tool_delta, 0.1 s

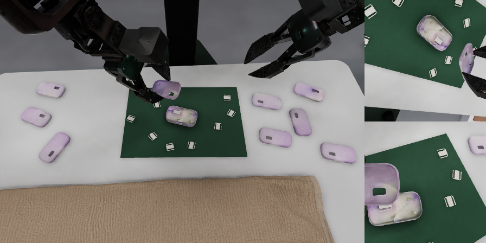R -49 450 335, 47 87 12, -34 30 -89, 47. L 168 413 371, -61 79 7, -26 -28 92, 29. Camera 559, 0 88 47, 100 1 0

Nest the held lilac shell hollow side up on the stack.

R496514516490485494490 L483486505508487508499
